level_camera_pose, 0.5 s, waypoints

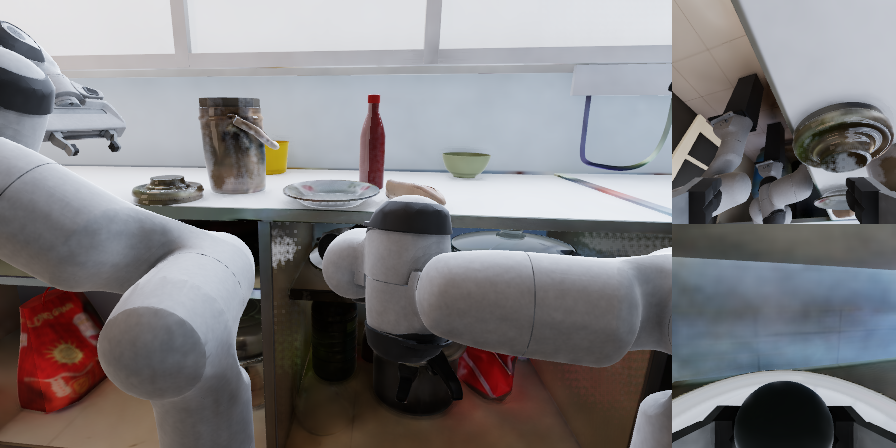R 80 349 1096, 32 22 92, 94 1 -33, 49. L -490 64 818, 64 72 -28, 40 0 91, 78. Camera 839, 0 26 96, 100 0 0
R520587524532522592594501467049 L377516455564572472540500591078

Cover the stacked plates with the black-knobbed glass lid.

R520587524532522592594501467064
